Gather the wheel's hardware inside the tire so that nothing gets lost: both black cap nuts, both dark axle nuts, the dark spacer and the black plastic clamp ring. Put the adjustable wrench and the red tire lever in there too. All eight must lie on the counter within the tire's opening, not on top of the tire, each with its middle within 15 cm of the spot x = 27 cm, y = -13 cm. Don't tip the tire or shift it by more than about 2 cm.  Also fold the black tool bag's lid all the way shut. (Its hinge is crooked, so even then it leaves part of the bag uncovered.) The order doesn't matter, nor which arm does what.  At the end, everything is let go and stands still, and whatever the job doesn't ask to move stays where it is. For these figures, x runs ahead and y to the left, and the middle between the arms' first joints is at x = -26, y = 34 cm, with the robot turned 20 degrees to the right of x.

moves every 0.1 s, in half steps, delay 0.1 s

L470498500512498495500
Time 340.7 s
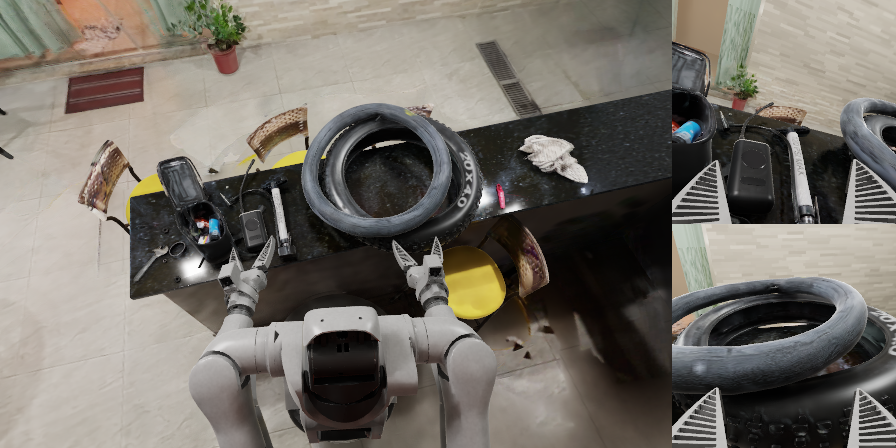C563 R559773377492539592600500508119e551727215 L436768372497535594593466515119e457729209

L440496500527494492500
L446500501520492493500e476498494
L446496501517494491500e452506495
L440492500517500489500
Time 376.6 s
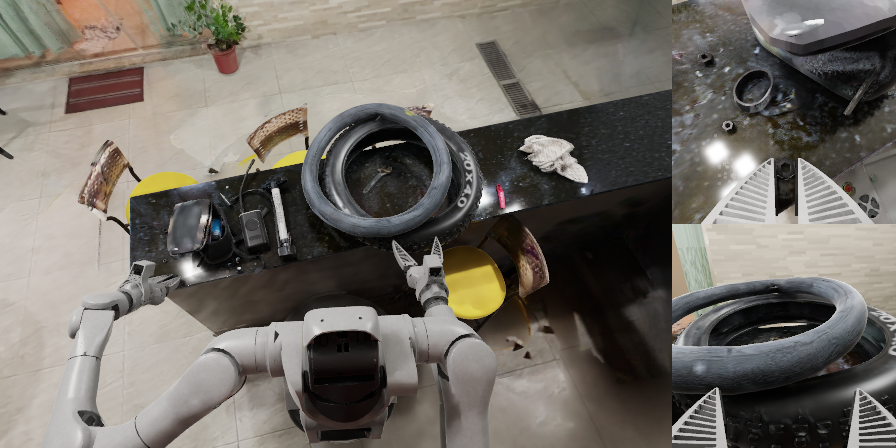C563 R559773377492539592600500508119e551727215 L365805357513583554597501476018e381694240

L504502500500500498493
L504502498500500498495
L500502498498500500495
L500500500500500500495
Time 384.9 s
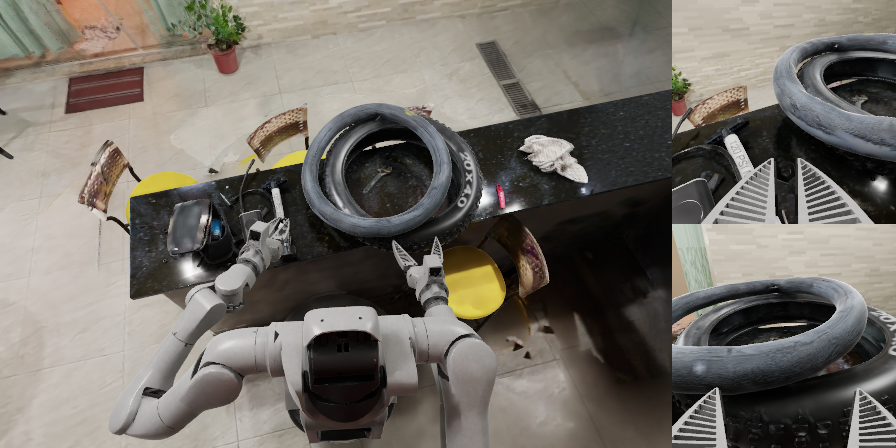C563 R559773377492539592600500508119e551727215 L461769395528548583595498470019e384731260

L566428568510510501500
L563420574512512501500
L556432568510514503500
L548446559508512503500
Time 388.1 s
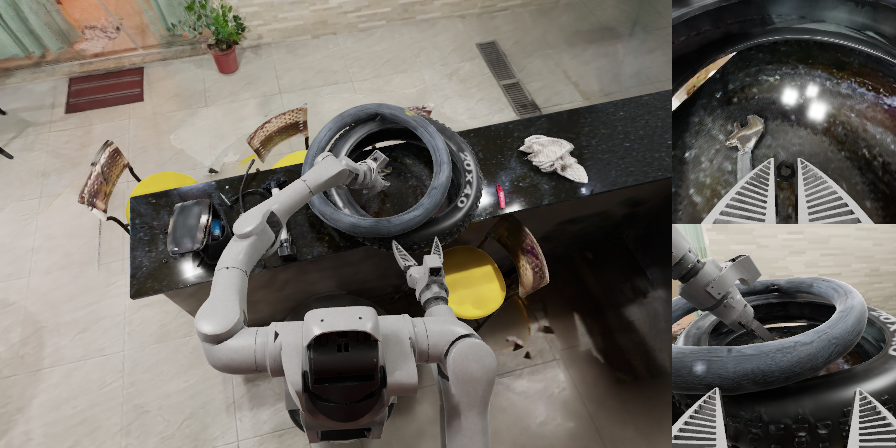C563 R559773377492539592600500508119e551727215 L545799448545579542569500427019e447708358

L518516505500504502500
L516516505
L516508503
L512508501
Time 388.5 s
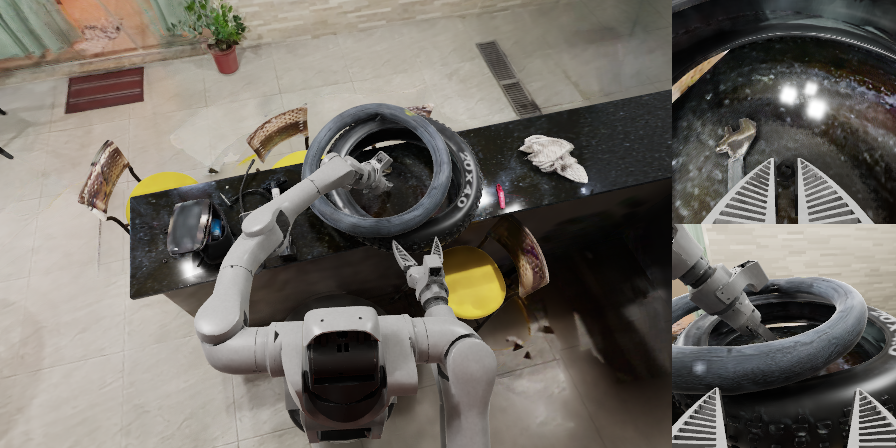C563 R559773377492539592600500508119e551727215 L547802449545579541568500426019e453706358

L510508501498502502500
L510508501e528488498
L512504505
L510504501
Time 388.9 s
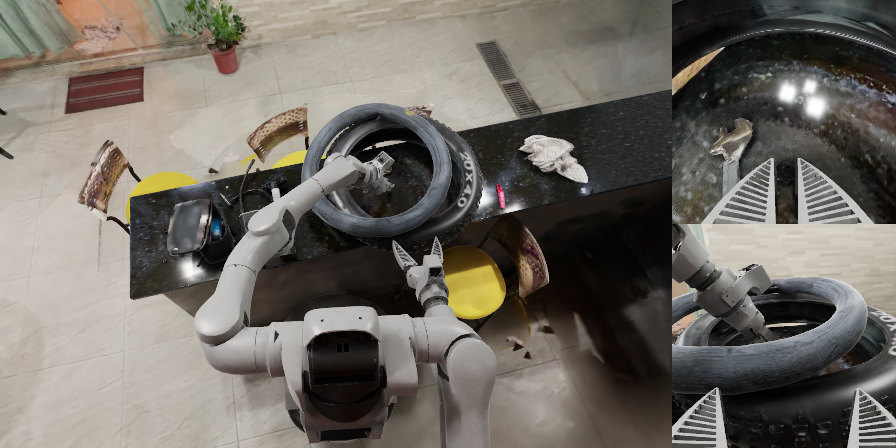C563 R559773377492539592600500508119e551727215 L548804449544580540567500426019e456705358

L508502501500502500516
L504502500500502500516
L504500500502500500511
hold
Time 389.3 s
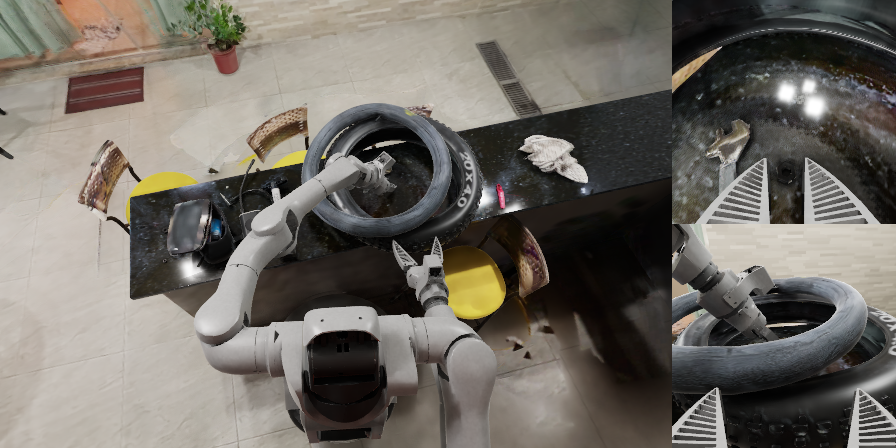C563 R559773377492539592600500508119e551727215 L549804449544580540567501426033e458705358

hold
hold
hold
L480470499498494494500
L458440499499488488500
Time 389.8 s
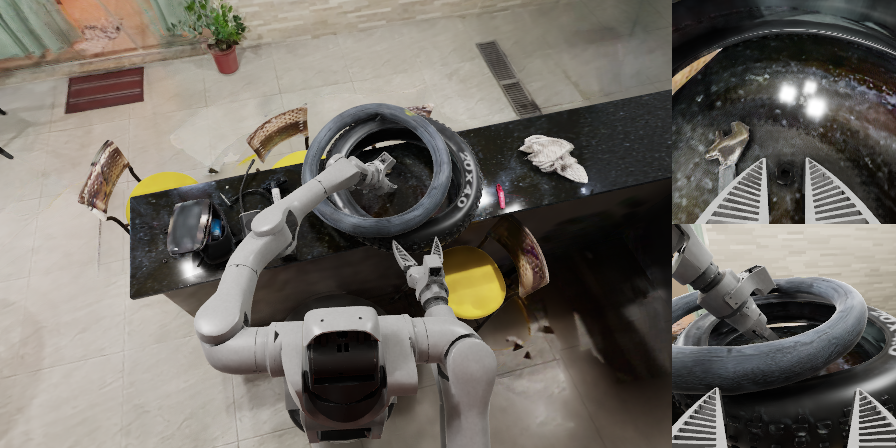C563 R559773377492539592600500508119e551727215 L550803449545579541567500426034e455706358

L424426497503484486500
L410426490503484486500
L401436486503484486500
L403442486505484486500
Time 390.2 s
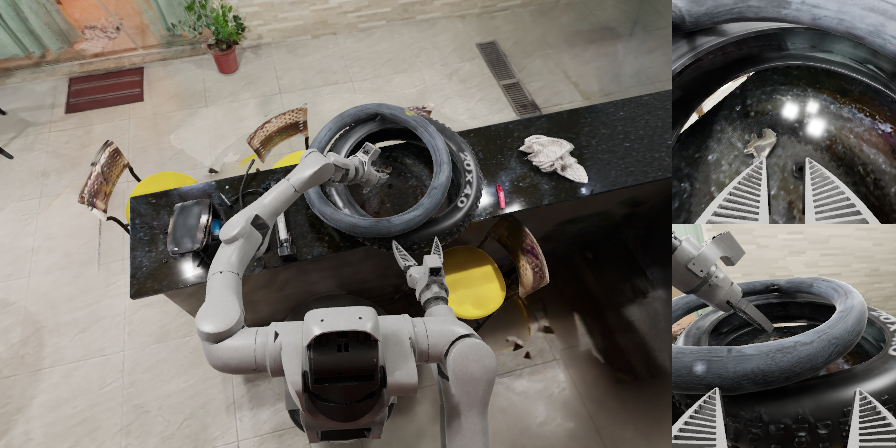C563 R559773377492539592600500508119e551727215 L537786449549573547574492434034e433713356

L401450484505486486500
L403452482505486486500
L401452482505486488500
L405452478505488488500
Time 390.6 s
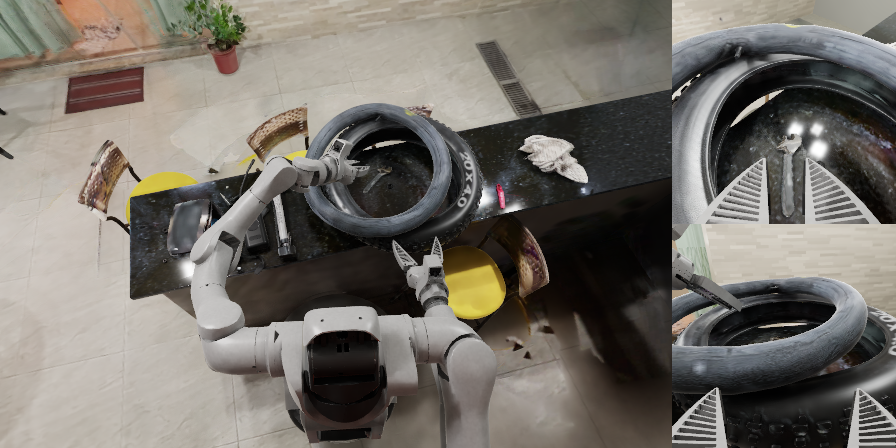C563 R559773377492539592600500508119e551727215 L517770446552564556580485442034e411721344

L403452476505490490500
L401454476507490490500
L413464478506492492500
L425476477502494494500
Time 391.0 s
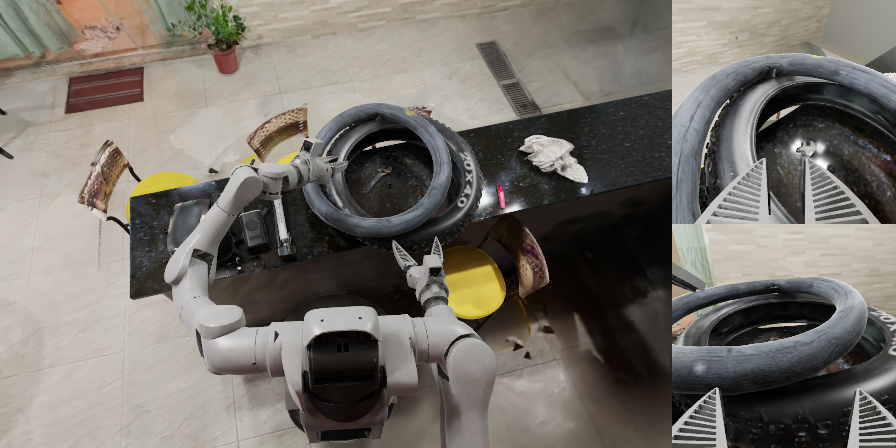C563 R559773377492539592600500508119e551727215 L499759442553557562583482447034e397723332

L435478480502494496500
L433480482502494496500
L431486480502494496500
L429488479502494496500
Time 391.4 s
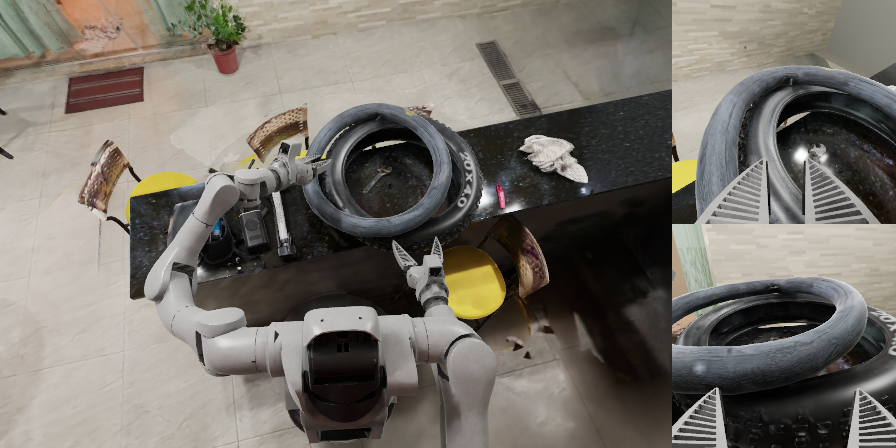C563 R559773377492539592600500508119e551727215 L487754440553554565584480449034e389722323

L429496479500494498500
L427502479498494498500
L427504481
L427508483500496500500
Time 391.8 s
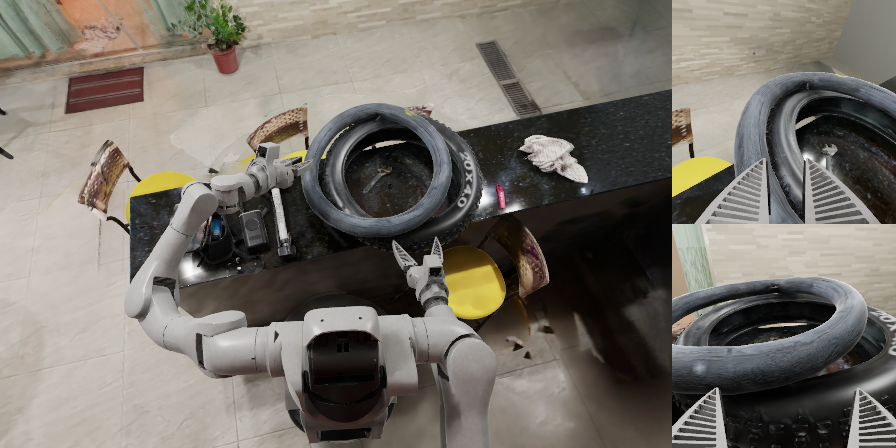C563 R559773377492539592600500508119e551727215 L473751436552552568585478452034e382718312

L423510485500494502500
L425514483498494502500
L427514485498494502496
L423516487
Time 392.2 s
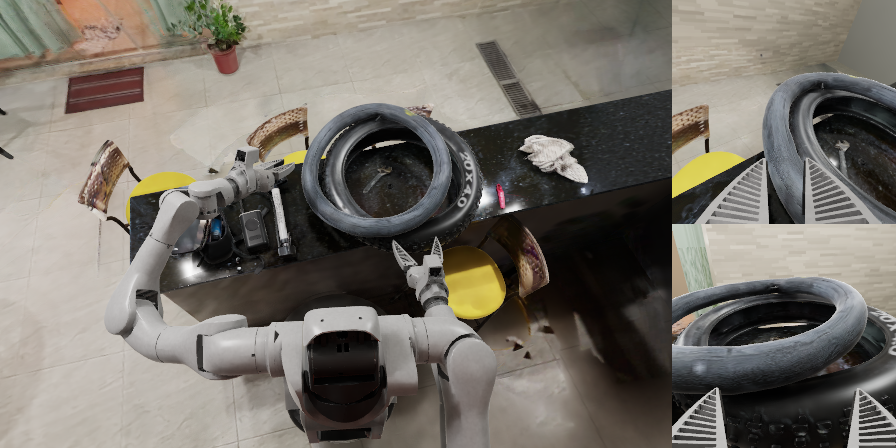C563 R559773377492539592600500508119e551727215 L459751434550552570586478455033e377713302

L423518487500496504500
L423520487500496506500e493494459
L425522485e496504464
L429526483498498504500
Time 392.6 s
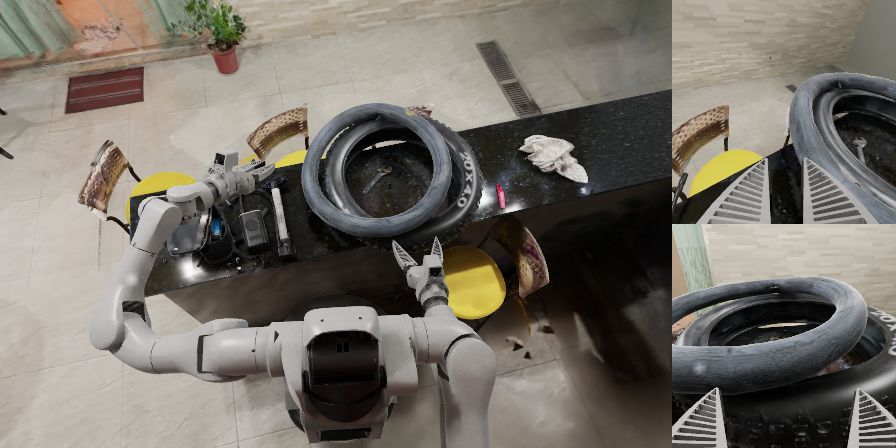C563 R559773377492539592600500508119e551727215 L443751432547552572588481456030e375709293

L427526483
L425522483498500504500
L425522483498500506500e500508476
L427522483498500506500e501514478
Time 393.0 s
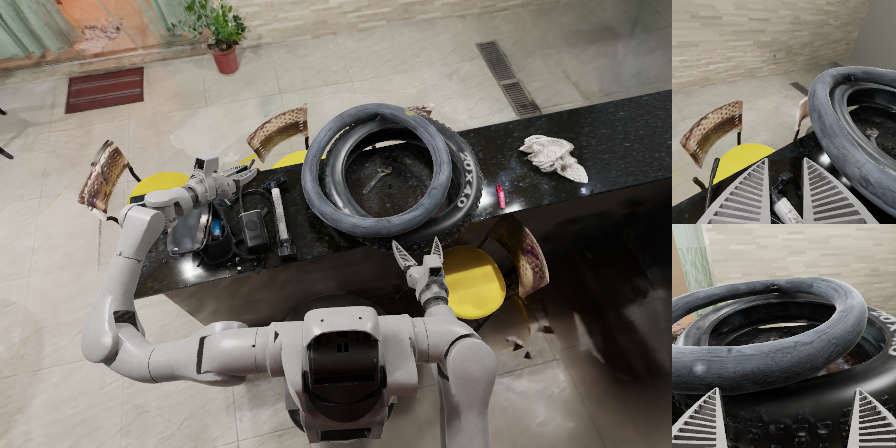C563 R559773377492539592600500508119e551727215 L429753430545553572589483457030e374708287

L433524480496498504500
L429522481
L429522479498498506500
L427520479500498506500
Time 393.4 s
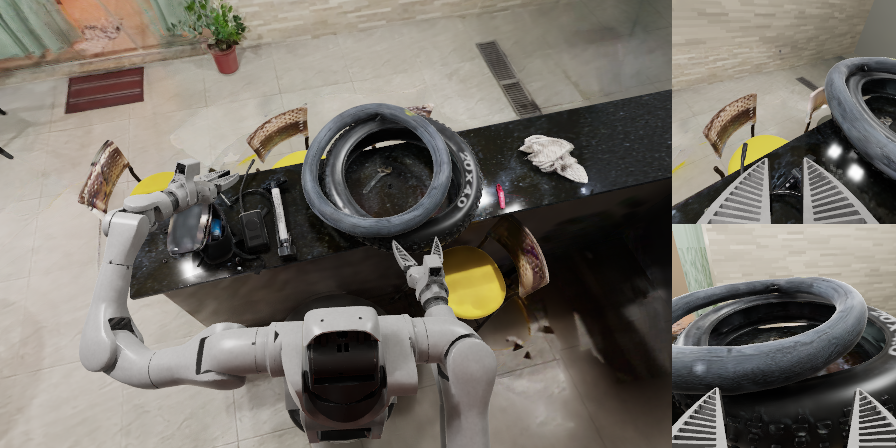C563 R559773377492539592600500508119e551727215 L415755427543555572589486457030e374709282

L429522477498500506500e501508482
L429522477498498506500e501510486
L431514480498498504500
L431516478498498504500
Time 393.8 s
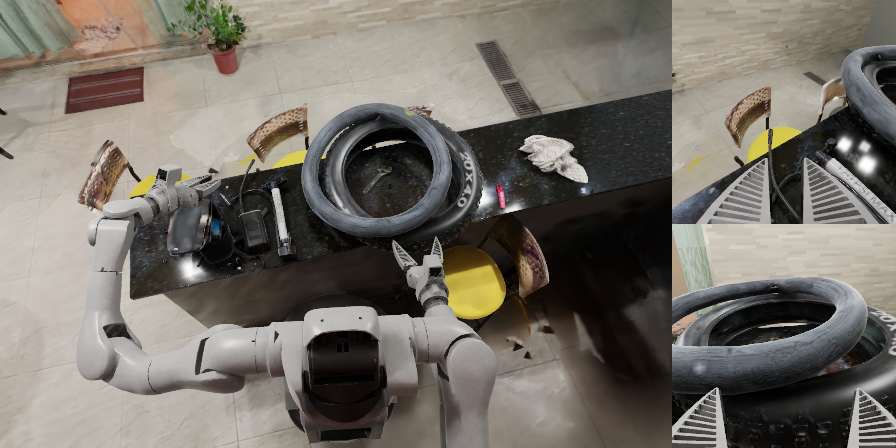C563 R559773377492539592600500508119e551727215 L399758422540557572590490458030e374708278

L427512477498496506500
L427512475497496508500
L429512475499498508500e501506488
L429512475500498506500e501508488
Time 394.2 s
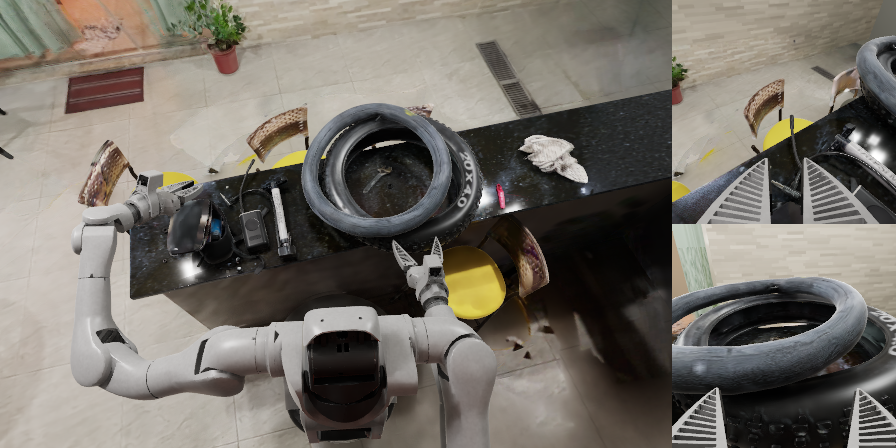C563 R559773377492539592600500508119e551727215 L384760417536560572591494459030e374707275

L431508476500498504500
L430508473500498506500
L432512472497498508500
L432516468497498510500
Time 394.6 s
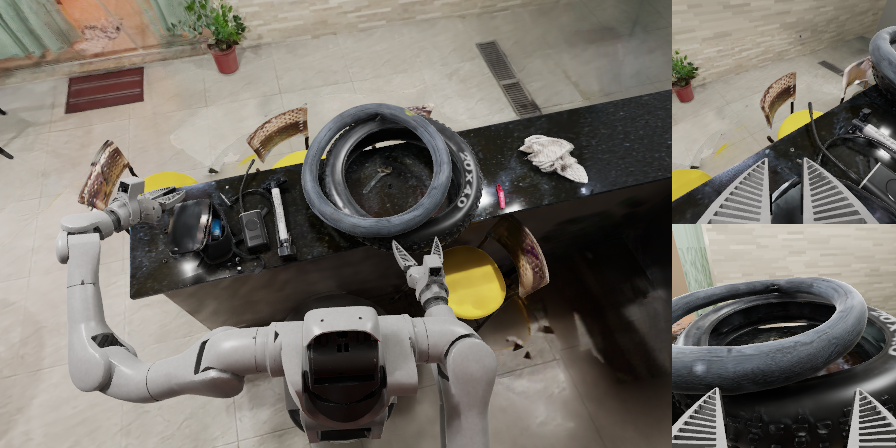C563 R559773377492539592600500508119e551727215 L371761412533561572592498461030e374707273

L434516468497500510500
L438524464496500508500
L438526462495502510500e500498496
L442528460493502510500
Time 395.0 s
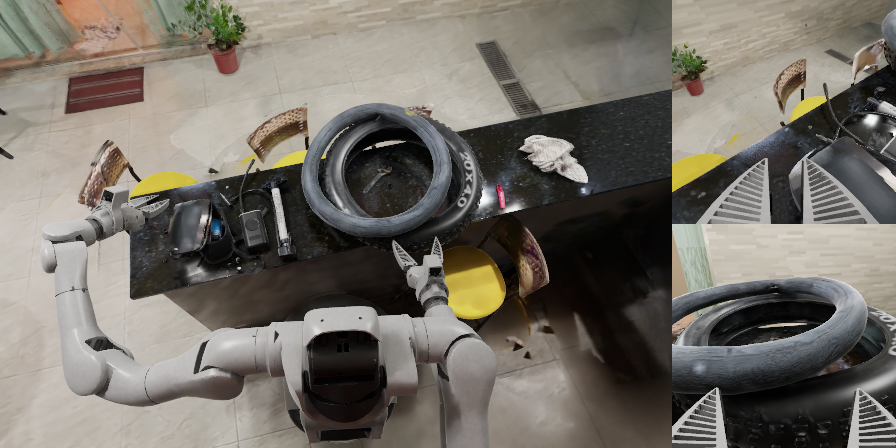C563 R559773377492539592600500508119e551727215 L358765405529565570592503460030e374705271

L453536459492504507500
L461548457489506509500
L467552456489508509500
L483558455488510507500
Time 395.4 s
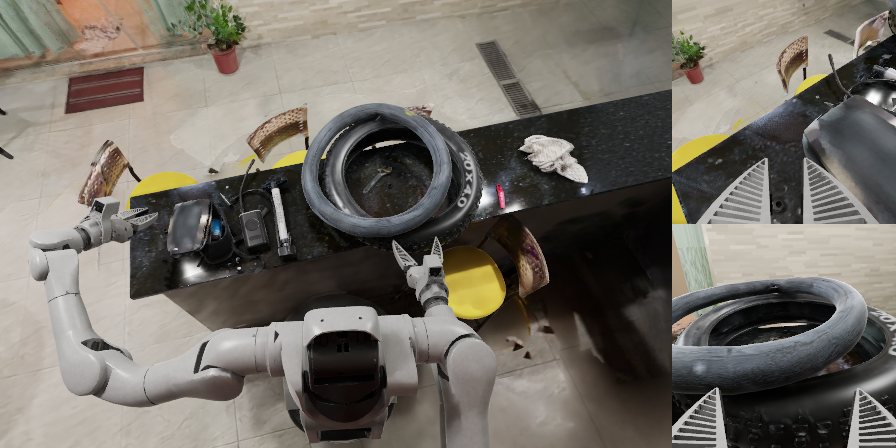C563 R559773377492539592600500508119e551727215 L350772397527571565590505456030e374704272

L495564456486512507500
L501562460484514507500
L500538476490508505500e499484514
L503524484494508504500
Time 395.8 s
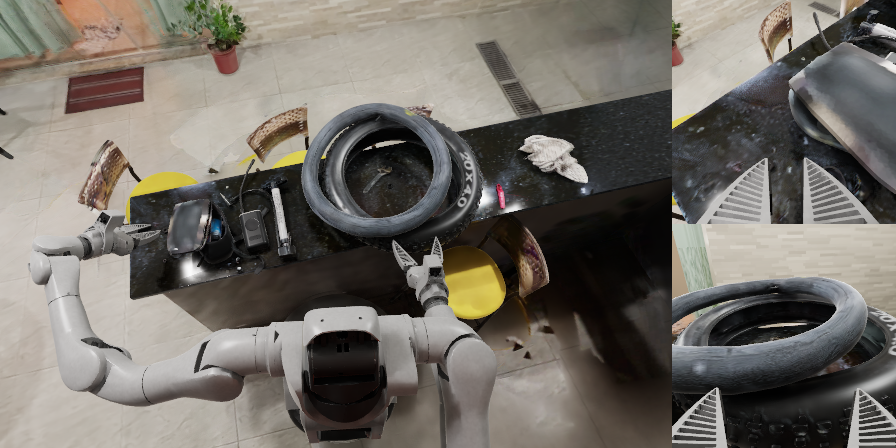C563 R559773377492539592600500508119e551727215 L349783389529578556586504449030e374702274

L511530479492508501500
L511532479492508501500
L509526485492508501500
L507522486494506502500
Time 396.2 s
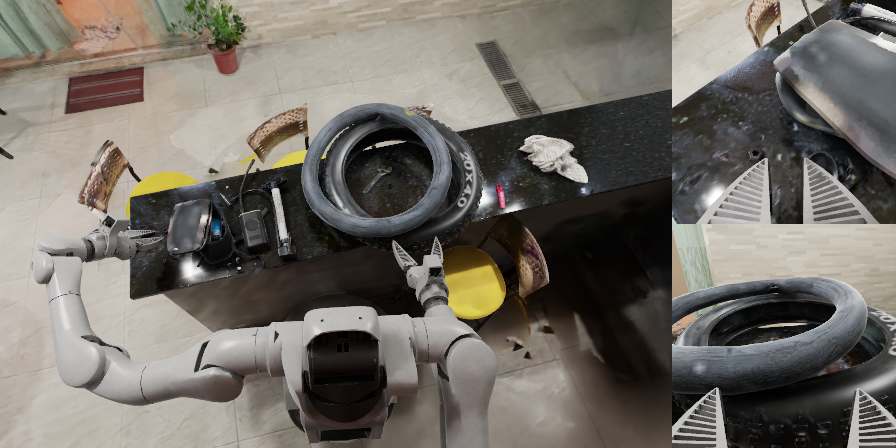C563 R559773377492539592600500508119e551727215 L352790385532581550583502444030e374701275

L506510494498504502500
L506510494498504502500
L506510494496504502500
L506512492
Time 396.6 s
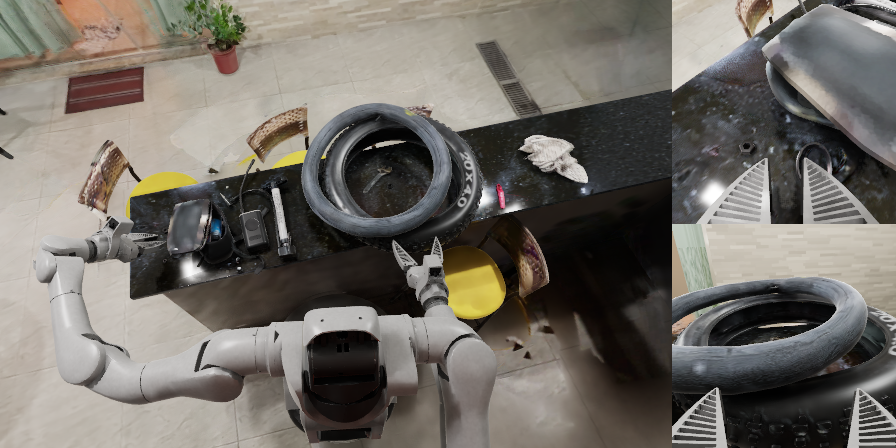C563 R559773377492539592600500508119e551727215 L353792384532582547582501442030e374700276

L504508494498502500500
L504510492498502500500
L506510494498504500500
L504506496
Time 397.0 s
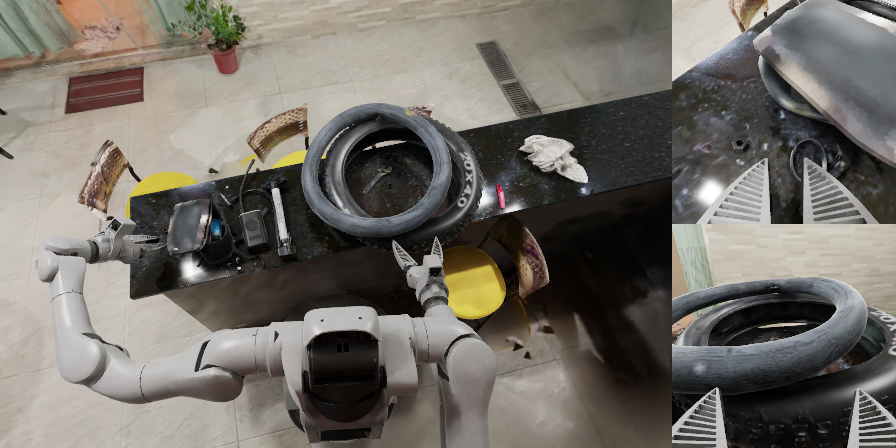C563 R559773377492539592600500508119e551727215 L354793383533583545581500441030e374700277

hold
hold
hold
L505518508
L511532513
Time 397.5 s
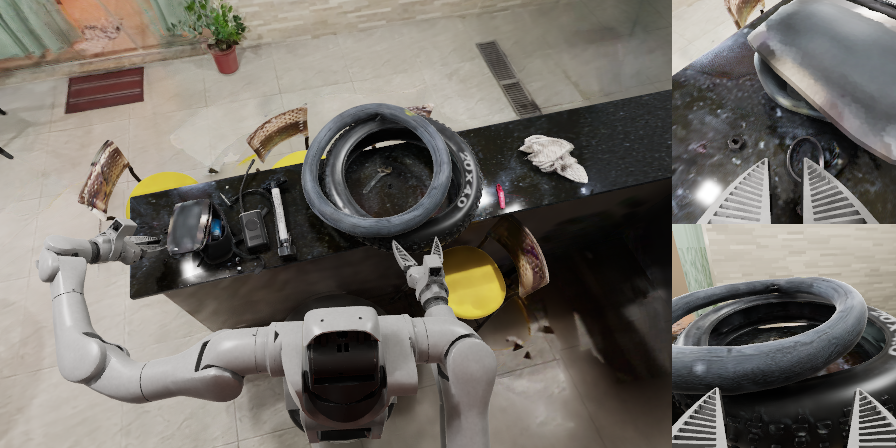C563 R559773377492539592600500508119e551727215 L355795383533583544580500440030e374701278

L511530517
L509522517
L509518513500498502500
L505508508
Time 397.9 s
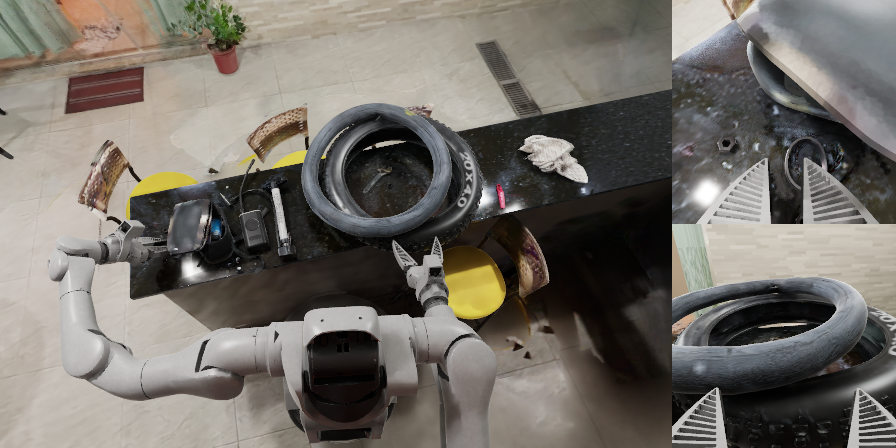C563 R559773377492539592600500508119e551727215 L356800385532583545580501440030e374702280

L508512503
L506512504e500518498
L508514504e500520500
L510512507
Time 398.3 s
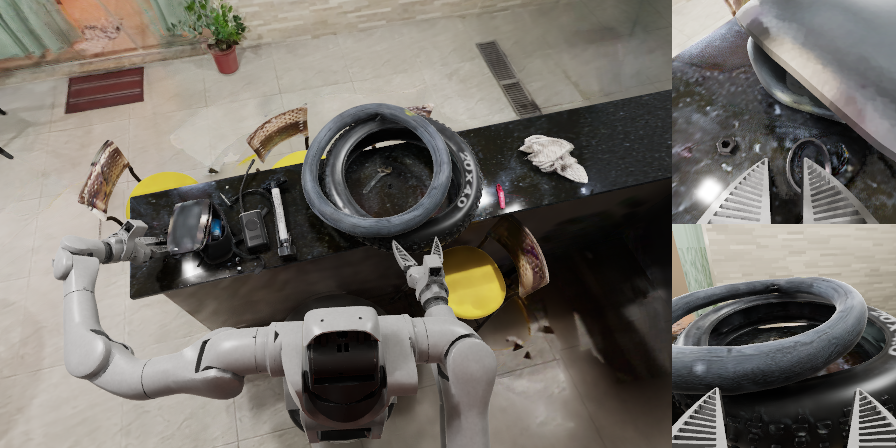C563 R559773377492539592600500508119e551727215 L357802386532584545581501441030e374704280

L506510502
L502508502500500500495
L502508502500500500495
L500508502502500500493
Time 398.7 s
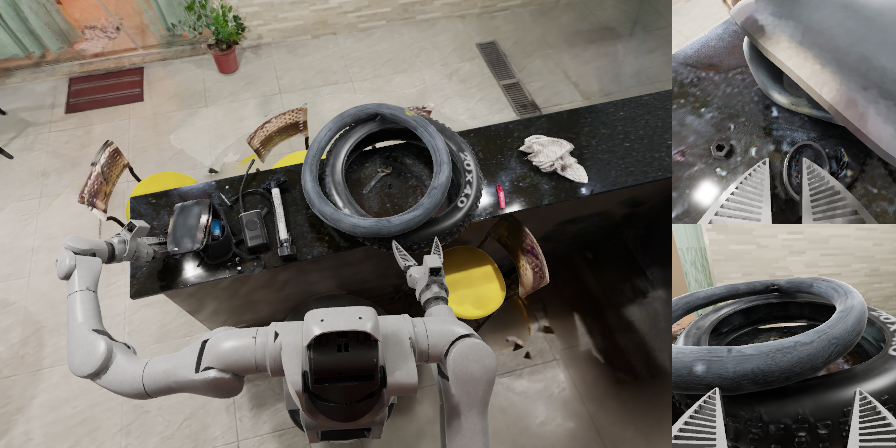C563 R559773377492539592600500508119e551727215 L358803386533583545580500441025e374705280

L500506502502500500493
L500506500500500500493
L500506500500498500493
L500504500500500500493
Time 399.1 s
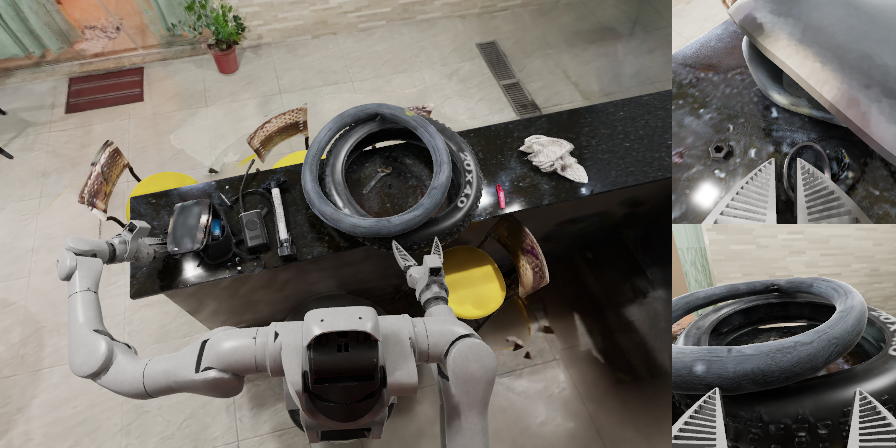C563 R559773377492539592600500508119e551727215 L358804387533583545580501441014e374705280

L500504500500500500494
L500502500500500500495
L500502500500500500495
hold
